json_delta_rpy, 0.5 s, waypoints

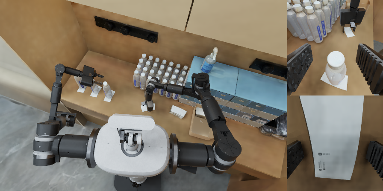R 453 -60 16, 0 1 -100, 97 24 0, 80. L 535 297 247, 5 -87 -50, -100 -6 0, 54. Camera -155 -48 1346, 47 2 -88, 7 -100 1

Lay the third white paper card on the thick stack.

{"right": {"position": {"x": 0.0, "y": 0.0, "z": -4.0}, "rotation": {"roll": 0.0, "pitch": 0.1, "yaw": -0.1}}, "left": {"position": {"x": 0.3, "y": -0.3, "z": -1.1}, "rotation": {"roll": 0.4, "pitch": 0.5, "yaw": 0.0}, "grip": 0.67}}
